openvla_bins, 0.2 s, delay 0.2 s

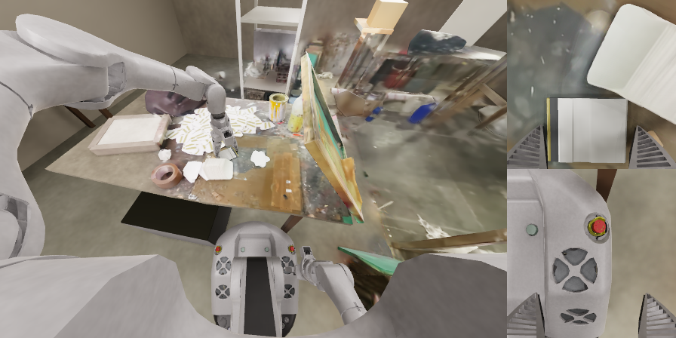R 241 542 771, -2 54 84, 100 1 1, 119. L -147 -86 780, -2 56 83, -88 39 -28, 105. Base. Head 0 55. Camera 609, 1 -57 -82

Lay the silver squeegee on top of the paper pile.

128 128 128 128 128 128 252 130 130 127 128 129 128 193 128 128 128 128 128
